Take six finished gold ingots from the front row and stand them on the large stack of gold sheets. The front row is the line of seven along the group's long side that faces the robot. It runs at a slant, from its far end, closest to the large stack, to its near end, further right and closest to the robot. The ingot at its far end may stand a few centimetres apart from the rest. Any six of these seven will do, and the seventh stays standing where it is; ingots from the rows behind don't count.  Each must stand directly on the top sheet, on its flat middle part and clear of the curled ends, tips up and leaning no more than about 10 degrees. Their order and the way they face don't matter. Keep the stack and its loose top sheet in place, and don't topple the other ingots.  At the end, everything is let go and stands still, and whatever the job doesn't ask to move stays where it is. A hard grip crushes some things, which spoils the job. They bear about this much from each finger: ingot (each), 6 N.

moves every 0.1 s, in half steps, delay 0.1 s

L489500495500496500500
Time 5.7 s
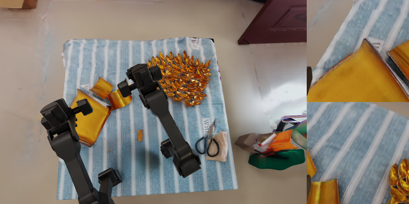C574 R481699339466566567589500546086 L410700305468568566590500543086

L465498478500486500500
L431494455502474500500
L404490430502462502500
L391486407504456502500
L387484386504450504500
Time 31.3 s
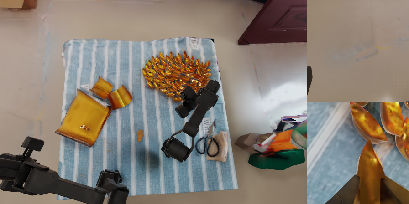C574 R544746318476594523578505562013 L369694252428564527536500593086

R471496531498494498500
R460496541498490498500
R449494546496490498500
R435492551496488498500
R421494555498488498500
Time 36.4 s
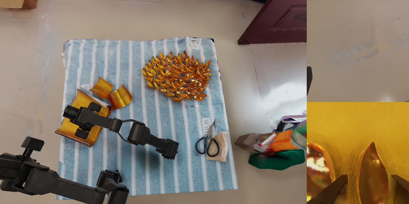C574 R413762298473596510538501593029 L369694252428564527536500593086

hold
hold
hold
R500488500
R500476500
R498472502
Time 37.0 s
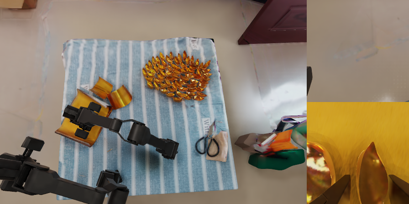C574 R413761298473596510538501593027 L369694252428565527536500593086

R502472504
R505470506
R505470508
R505470508
R505470508
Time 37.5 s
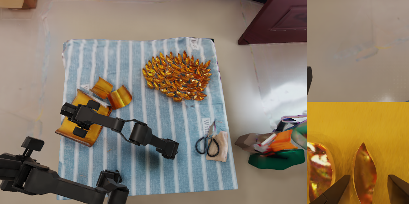C574 R414754300473596510538501592027 L369694252428565527536500593086

R505478506
R507482507
R509478513
R512476515
R512476515
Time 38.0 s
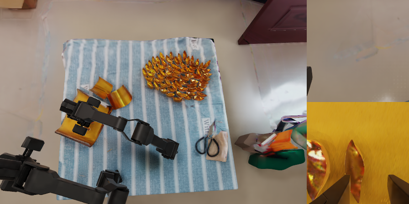C574 R415748302473596510538501592027 L369694252428565527536500593086

R514476515
R507482511
R503494506
hold
hold
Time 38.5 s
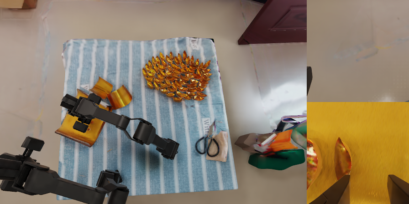C574 R417744305472596510538501592027 L369694252428565527536500593086

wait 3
R502498504
R514502517500498498500
R530504535502498496500
R548508553501498494500
R561510566501498492500
R579510576501496492500
R595512582499496492500
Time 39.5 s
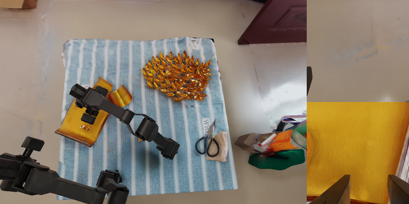C574 R428746316476597510536500593027 L369694252428565527536500593086

R610514585497496492500
R623514581497496492500
R635514574497494492500
R644514567495494492500
R651514556496494496500
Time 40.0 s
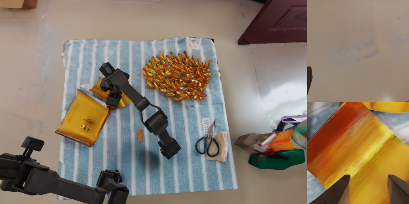C574 R457749336481598506532501595027 L369694252428565527536500593086

R657514539494494499500
R658514525494494499500
R656510513496496502500
R649512500496496504500
R641512487499496506500
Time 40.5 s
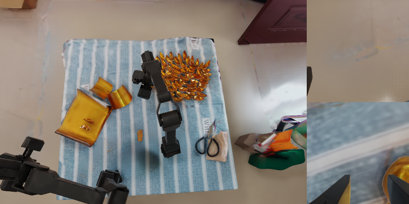C574 R495751344479598500528506596027 L369694252428565527536500593086

R630510476499494506500
R619508467501496508500
R609508462501498508500
R594506460503498508500
R580504459505498508500
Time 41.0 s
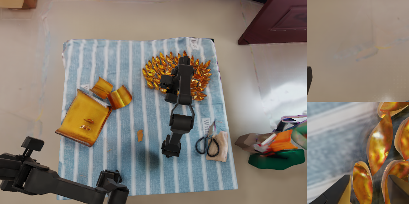C574 R525753337471596500525508596027 L369694252428565527536500593086

R566504461505498508500
R554504464505498506500
R541502469
R528502477502500504500
R513500489
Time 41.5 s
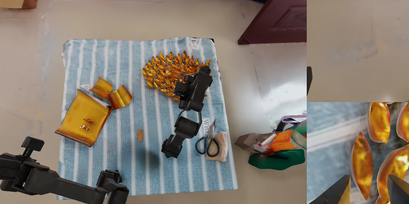C574 R539754329466594504523505597027 L369694252428564527536500593086

R506500495
hold
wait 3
R494508501
R486516502
R480520504500498500500
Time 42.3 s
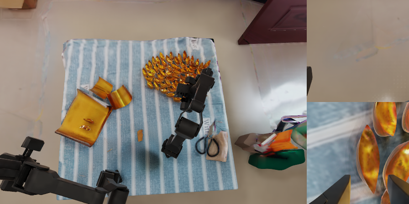C574 R540754328464593504523505597027 L369694252428564527536500593086

R482522504
R484522504
R486526502
R490526503
R494528501
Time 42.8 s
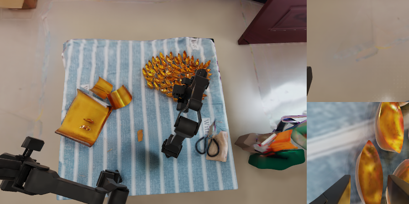C574 R536760329465594504523505597027 L369694252428565527536500593086

R498522500
R500518498
R500510500500498500490
R500506498500498500490
hold
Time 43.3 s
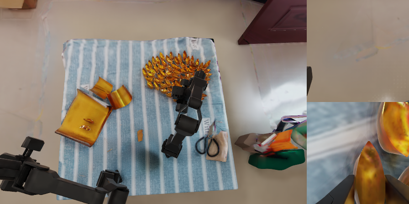C574 R536764329465594504522505597019 L369694252428565527536500593086

hold
hold
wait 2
R500488500
R498476500
R500472502
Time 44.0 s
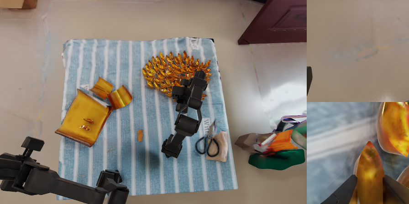C574 R536763329465594504522504597017 L369694252428565527536500593086

R498472498
R493470495
R491472493
R493472495
R493470495
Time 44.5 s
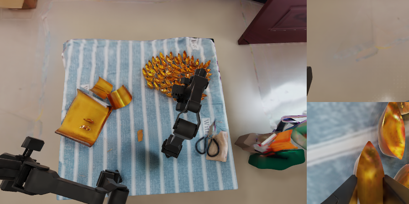C574 R535756328465594504522504598017 L369694252428565527536500593086

R493476495
R491478493
R489478489
R487476487
R484478486
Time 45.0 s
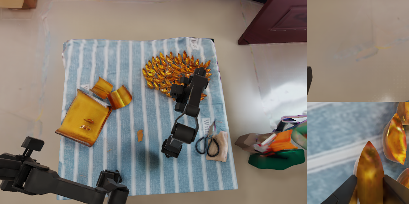C574 R533750326465594504522504598017 L369694252428565527536500593086

R484478486
R489484489
R496492496
hold
hold
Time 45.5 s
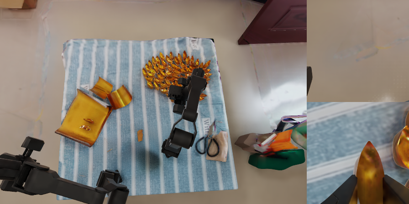C574 R530746323465594503522505597017 L369694252428565527536500593086

hold
R496500504
R489498509
R480500518498502496500
R467498528495502494500
R451498533495502494500
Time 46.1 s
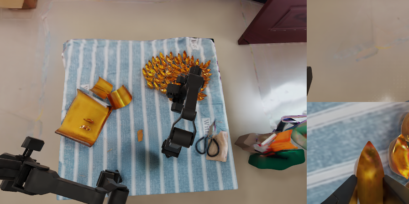C574 R527746326466594503522505597017 L369694252428565527536500593086

R440500539495502494500
R426498542497502492500
R412496544499504492500
R396496541499504492500
R383496535499506494500
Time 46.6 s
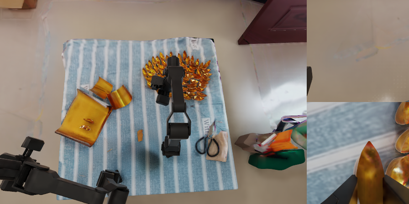C574 R509746335473596501524506597017 L369694252428565527536500593086

R370498524500506496500
R359496515504506498500
R349496502504506498500
R346496489504508500500
R346496472504508502500
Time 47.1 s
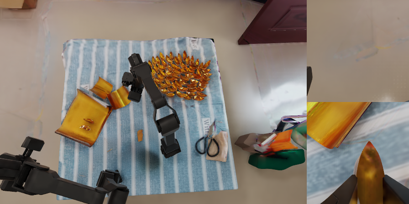C574 R475745339478597503529503596017 L369694252428565527536500593086

R349494462504508504500
R354494449503506506500
R363496438503506506500
R376496433501506508500
R394496435501506508500
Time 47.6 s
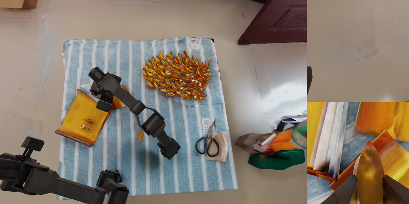C574 R439745327476597508535501594017 L369694252428565527536500593086

R413496439501504506500
R427498443501504506500
R449500457
R471500475
R489498491
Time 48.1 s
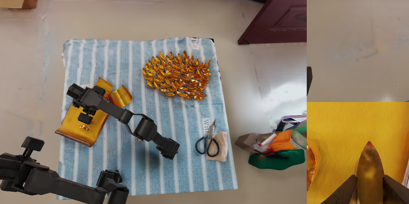C574 R421744314472596510537501593017 L369694252428565527536500593086

hold
hold
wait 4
R497508494
R491516489
R491522489
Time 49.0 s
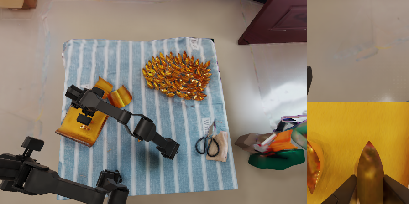C574 R420745313473596510537501593017 L369694252428564527536500593086

R491524487
R491522489
R491524487
R493524491
R491526491
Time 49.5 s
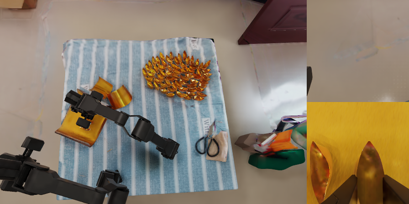C574 R418751310473596510537501593017 L369694252428565527536500593086

R493526491
R493526493
R495526494
R497526494
R500528496
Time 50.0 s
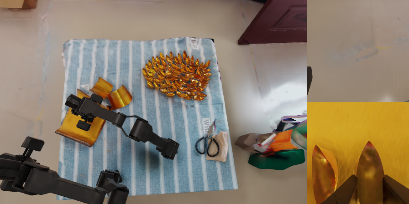C574 R416757308473596510537501593017 L369694252429565527536500593086

R500528498
R500524500
R500518500
R500510500498500502509
R502506500498500500509
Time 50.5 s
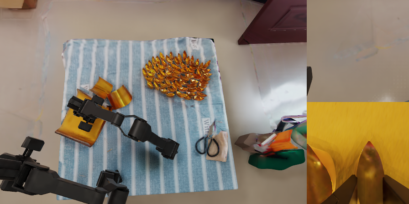C574 R416762308473596510537501593019 L369694252429565527536500593086

R500502500500500500505
hold
hold
hold
R500488500
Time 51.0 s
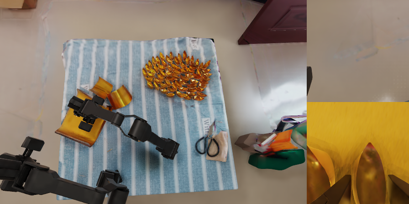C574 R416763308472596510538501593027 L369694252429565527536500593086

R500476498
R500472500
R502472504
R505472506
R505468508
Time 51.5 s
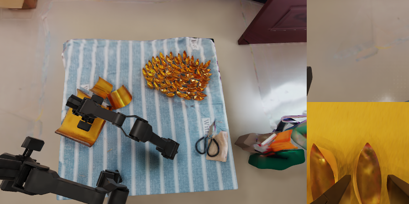C574 R417757308473596510538501593027 L369694252429565527536500593086

R505468508
R507470507
R505480506
R507480509
R509478513
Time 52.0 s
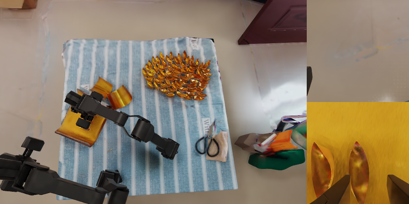C574 R418751310472596510538501593027 L369694252429565527536500593086

R511476513
R512476515
R514476515
R509482511
R502492504
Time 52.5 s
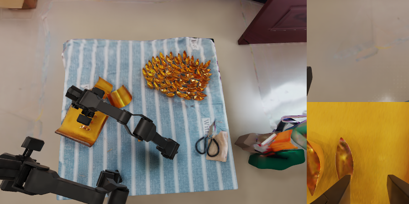C574 R421745313472596510538501592027 L369694252429565527536500593086

hold
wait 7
R505500506
R516502516500500498500
R534506533500498496500
R554508550501496494500
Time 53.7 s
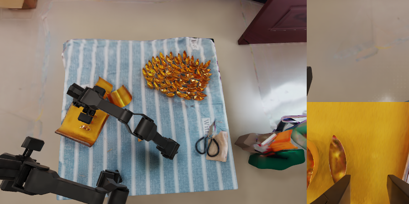C574 R423745316473596510538501593027 L369694252429565527536500593086

R571512563501496494500
R588512569499496494500
R604514571497494492500
R618514572497494492500
R630514566497494494500
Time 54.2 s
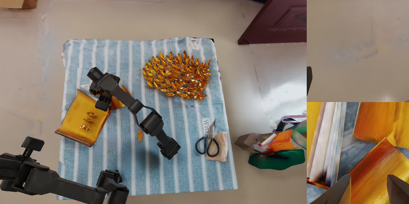C574 R443747332477597507534501594027 L369694252429565527536500593086

R639516559498494496500
R646514547496492496500
R649516536496492498500
R647514522496494500500
R646514510498494502500
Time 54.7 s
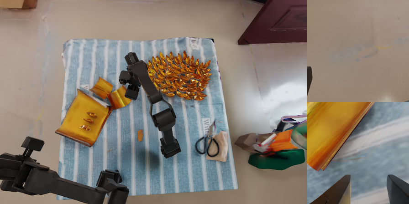C574 R479750344477597502529504596027 L369694252429565527536500593086

R641510499498494504500
R633512488499494506500
R621508481501494506500
R606508474503496506500
R593506470503496506500
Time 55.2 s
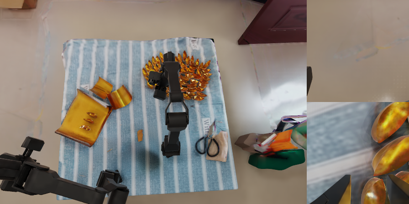C574 R511753343472596501524507597027 L369694252428565527536500593086

R579506469503496508500
R563506471503498506500
R550504475503498506500
R536502482
R521502488
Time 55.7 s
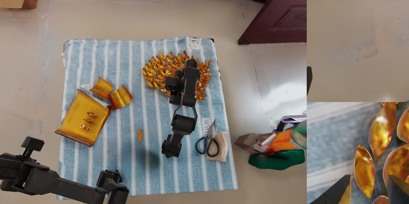C574 R528754336466594503522505597027 L369694252428565527536500593086

R508502495
hold
hold
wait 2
R494508503
R486514503
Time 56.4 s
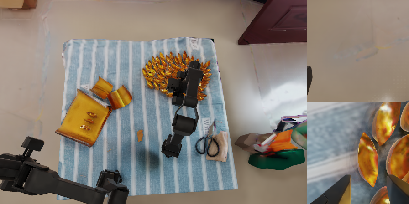C574 R530754335465594503522505597027 L369694252428565527536500593086

R484518504502498500500
R486520503
R488520501
R490524501
R496524500
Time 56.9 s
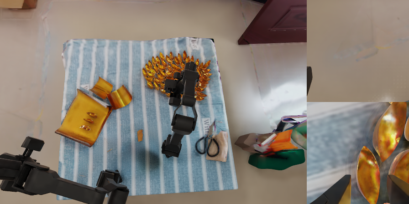C574 R526758336465594503521504598027 L369694252428565527536500593086

R496524500
R500520500
R500516500
R500508498498500500489
R498502500500500500489
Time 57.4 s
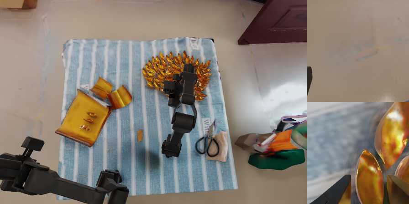C574 R526763336465594503521504598022 L369694252428565527536500593086

hold
hold
hold
hold
R500488500
R502476500
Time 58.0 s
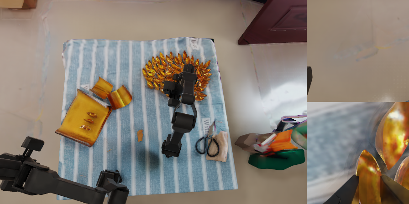C574 R526763336465594503521504598015 L369694252428565527536500593086

R500472502
R496474496
R493472495
R491470493
R491472493
